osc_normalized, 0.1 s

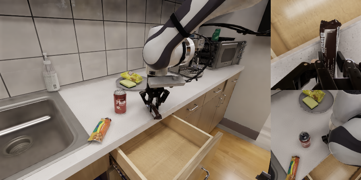R 623 -52 210, -3 2 -100, 47 88 0, 30. Camera 301 363 545, 66 -62 -42, -67 -74 2

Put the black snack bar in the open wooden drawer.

[-0.018, 0.002, 0.090, 0.000, 0.000, 0.000, 0.32]
